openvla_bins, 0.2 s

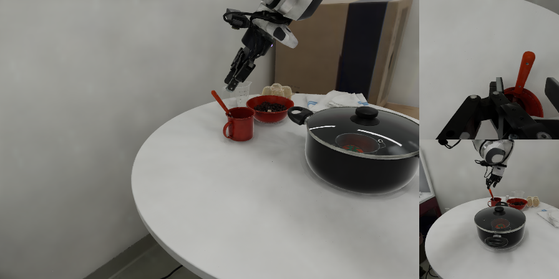R 56 -155 768, -50 74 45, -3 -54 84, 50. Camera 418, -7 -87 -49

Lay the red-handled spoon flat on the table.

128 128 128 128 128 129 151
